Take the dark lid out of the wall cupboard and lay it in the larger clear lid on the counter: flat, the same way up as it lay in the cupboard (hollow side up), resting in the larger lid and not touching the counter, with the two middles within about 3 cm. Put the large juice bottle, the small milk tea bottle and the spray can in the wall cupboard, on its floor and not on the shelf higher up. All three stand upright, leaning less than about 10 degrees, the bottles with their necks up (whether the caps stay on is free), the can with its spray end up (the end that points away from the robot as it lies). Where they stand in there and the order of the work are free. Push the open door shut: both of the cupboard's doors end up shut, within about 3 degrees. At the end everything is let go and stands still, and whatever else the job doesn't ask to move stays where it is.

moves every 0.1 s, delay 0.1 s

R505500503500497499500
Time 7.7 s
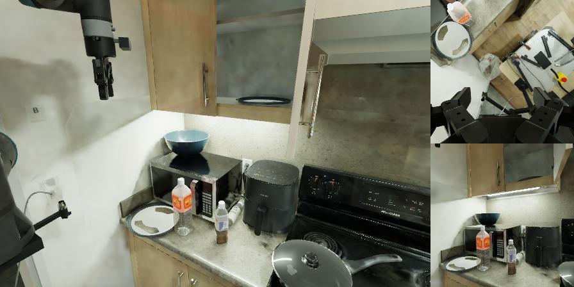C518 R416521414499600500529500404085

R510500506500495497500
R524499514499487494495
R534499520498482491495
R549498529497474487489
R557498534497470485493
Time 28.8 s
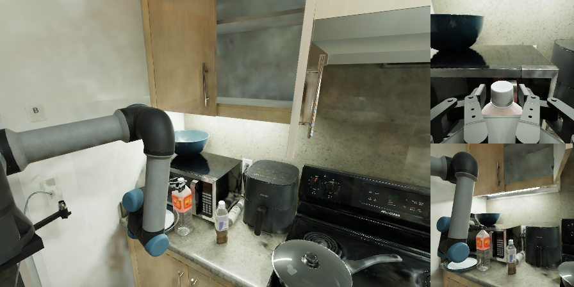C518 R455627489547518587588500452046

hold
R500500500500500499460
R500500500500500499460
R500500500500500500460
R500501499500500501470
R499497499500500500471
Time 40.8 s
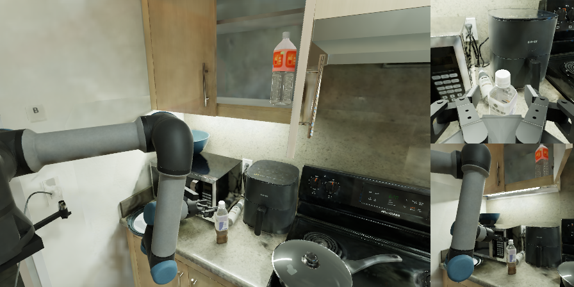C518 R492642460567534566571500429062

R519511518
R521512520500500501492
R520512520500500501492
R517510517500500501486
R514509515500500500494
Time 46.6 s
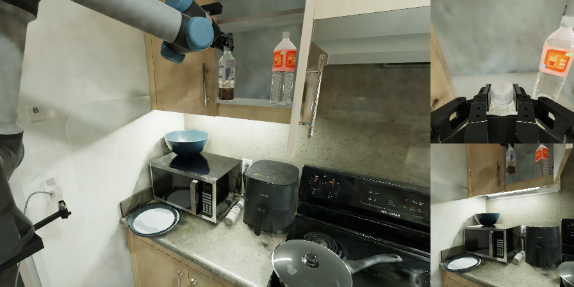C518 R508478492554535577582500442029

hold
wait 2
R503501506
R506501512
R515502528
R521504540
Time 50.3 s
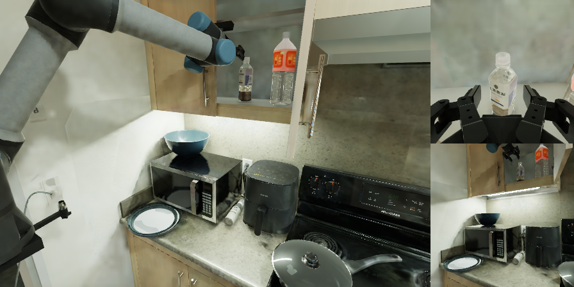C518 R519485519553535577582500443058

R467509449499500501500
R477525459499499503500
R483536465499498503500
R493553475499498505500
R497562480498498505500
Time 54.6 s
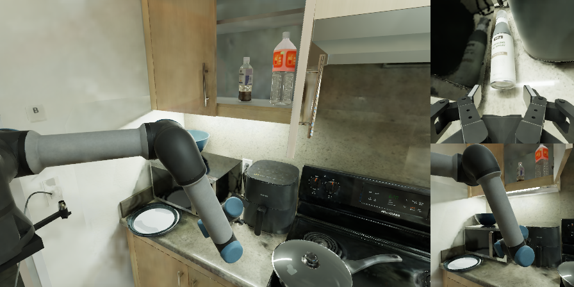C518 R516679489501570571582540459058

R502526528499499497500
R502524525499499498500
R501519519
R501515515
R500511510
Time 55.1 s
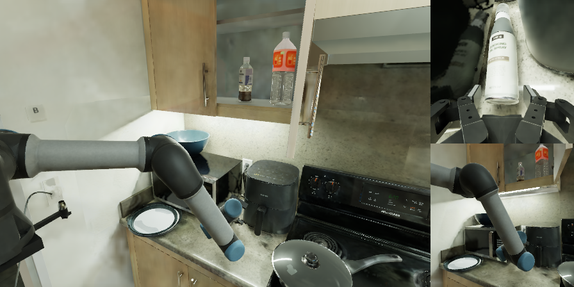C518 R517689500502571570585536461058

R500510509
R500507506
R500505505
R500502502
hold
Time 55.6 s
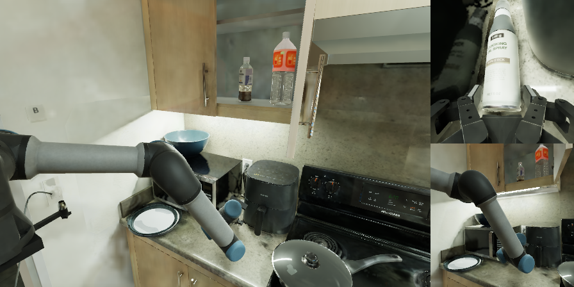C518 R517692503502571570584536461058

hold
hold
R500500500499500500460
R500500500499500500460
R500500500500500500460
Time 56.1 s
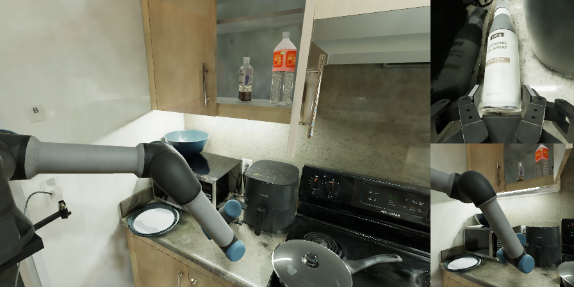C518 R517693503502571570584536461058

R501499500500500500460
R500497499500500500460
R501496497500500499460
R499492490
R499488484
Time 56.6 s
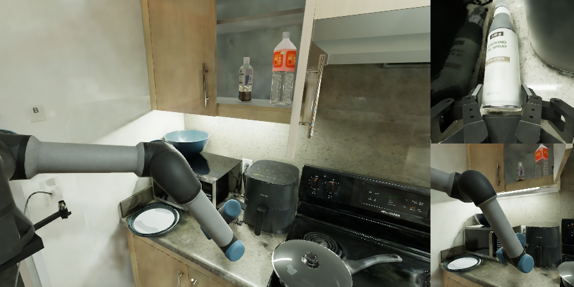C518 R516693502502572569584536460050

R494485471499501497490
R492485464498502494490
R486488454495503489490
R484491451493504485490
R481494450491504482490
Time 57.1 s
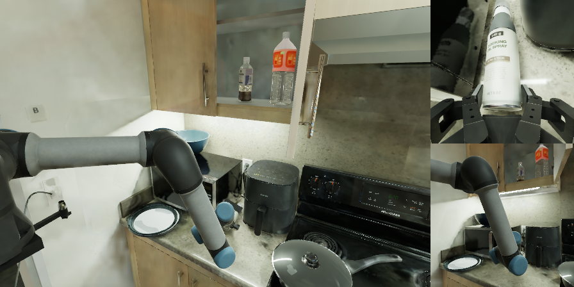C518 R511689487509574566586527457050

R482495452490505481490
R485498461492504484490
R488501468495503488490
R493504481498501494490
R494507486
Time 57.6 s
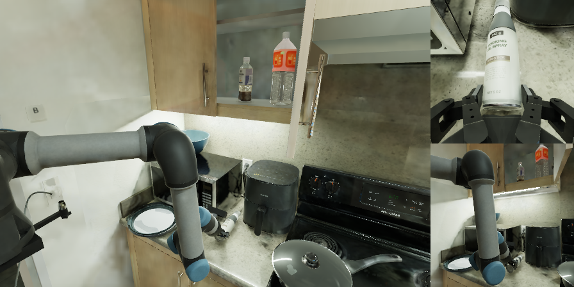C518 R503689470530577556587503450050

R497506493
R497505494
R499502497500500499522
R499502498500500500522
R499501499500500500522
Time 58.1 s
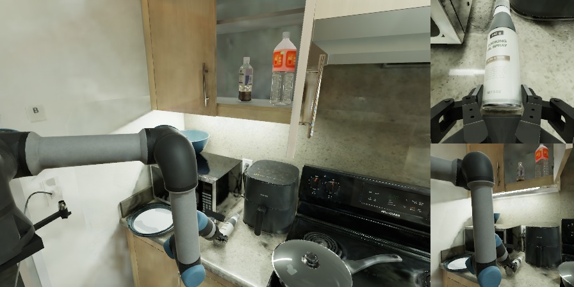C518 R502691466532577555587500450050

R499501499500500500516
R500500499500500500505
hold
hold
hold
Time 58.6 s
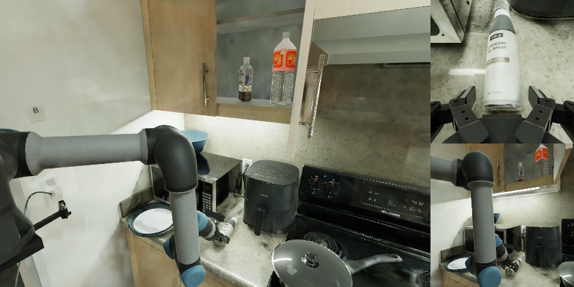C518 R501692466532577555587500450072

hold
R501500502498500501500
R502500504495500502500
R506501509489500506500
R510500513485500509500
R514500519480500512500
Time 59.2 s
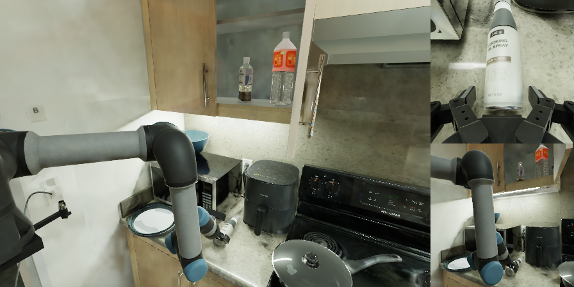C518 R501693466529581551586500450072

R515499522477500513500
R516499523475499514500
R516498523475500514500
R514497521479500511500
R512497519483500509500
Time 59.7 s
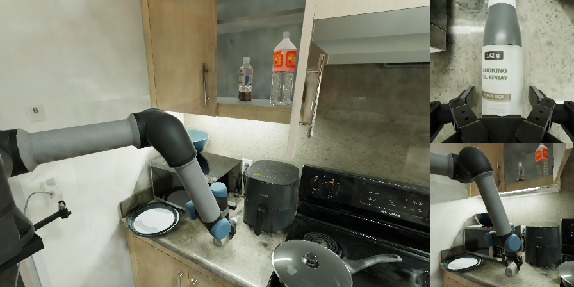C518 R507695475507599514587501450072

R507499512489500506500
R505499507493500504500
R501499503497500501500
R500500502
hold
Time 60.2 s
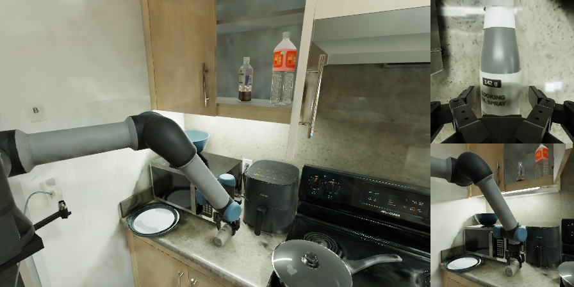C518 R510694479500600500587500450072

hold
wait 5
R500500500500500500460
R500499500500500500460
R500499500500500500460
R500499500500500500460
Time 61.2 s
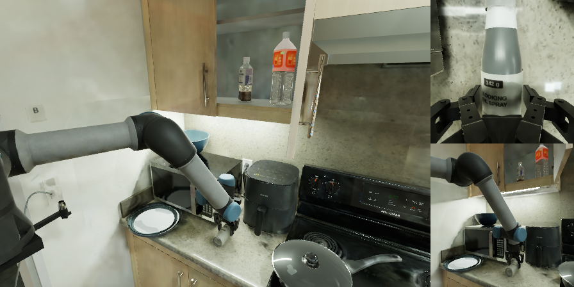C518 R510694479500600500587500450054

R500495500501500500460
R500491499501500500460
R500480498502500499460
R500470497503500498490
R501454497506501496490
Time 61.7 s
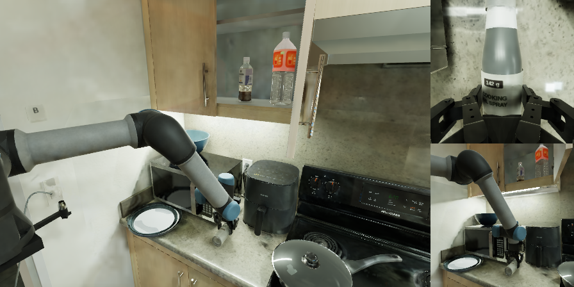C518 R509693479500600500587500450050

R501444497508501494490
R503433498511501492490
R503429498513501490490
R504424499516501489490
R503423498517502488490
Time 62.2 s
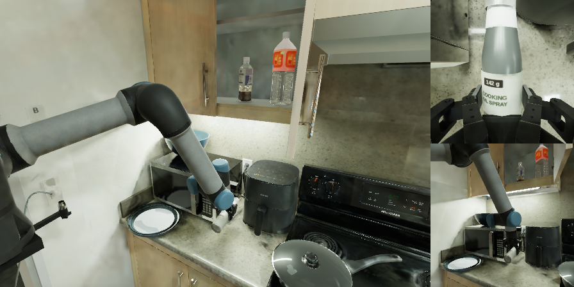C518 R508667477510598515586499449050

R504420499518501488490
R504420499518502487490
R503420499518501487490
R503420498518502487490
R503420498518501488490
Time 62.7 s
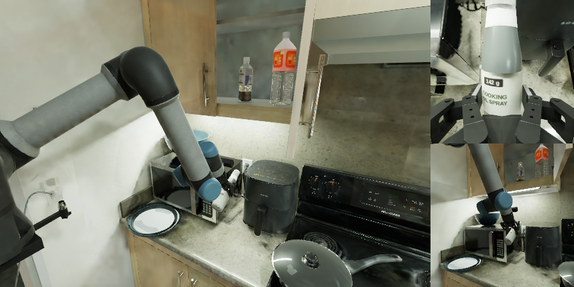C518 R508634476528587540584498446050

R503420497518502488490
R502420498517502488490
R502420498517502487490
R504420500517501488490
R505421501516501488490
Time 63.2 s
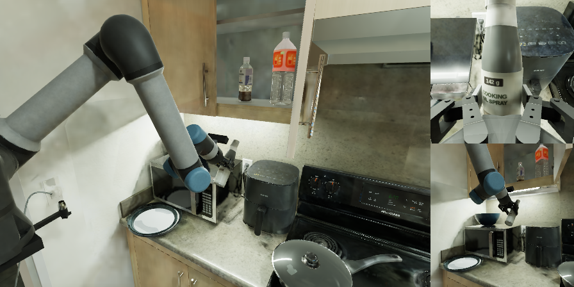C518 R508600476543567560582497443050

R507421504515501489490
R508421505514501490490
R510421506514501490490
R510421507514501490490
R510421508514502490490
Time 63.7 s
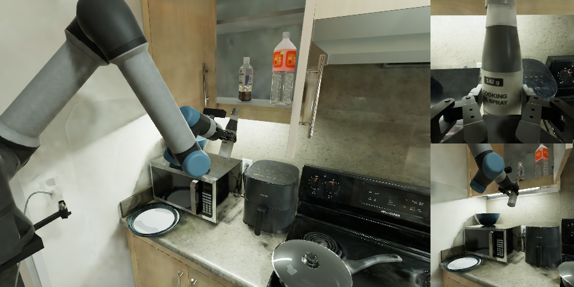C518 R512567478553544572581498442050

R510420508514501490490
R511420507514501490490
R510420507514501490490
R510421507514501490490
R509421507513501490490
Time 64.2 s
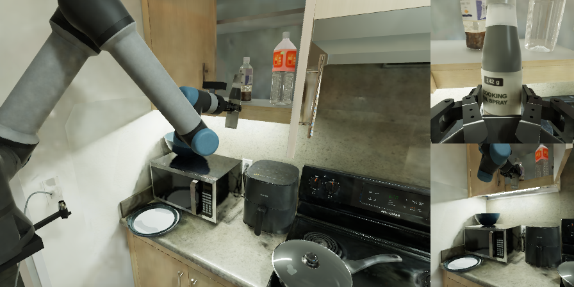C518 R516534482559520578580499440050

R508431506511501491490
R506440505510501493490
R503459504507501495490
R502469503505500496490
R500483501502500497490
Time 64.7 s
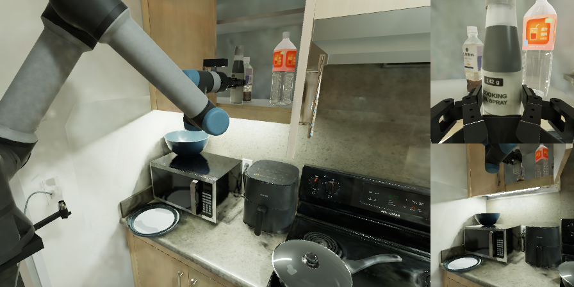C518 R519510484561503579579501439050

R500488499
R499493499
R499493499
R499494499
R499494499
R499496499
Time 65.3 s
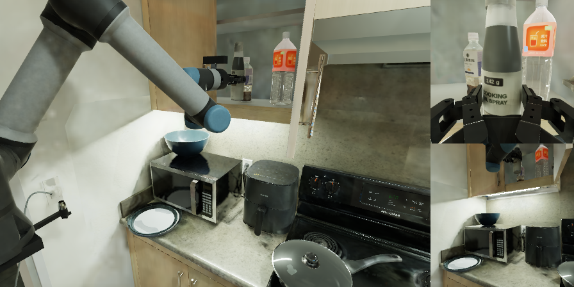C518 R519507485561501579579500439050

R500497499
hold
hold
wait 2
R504501505
R507502510
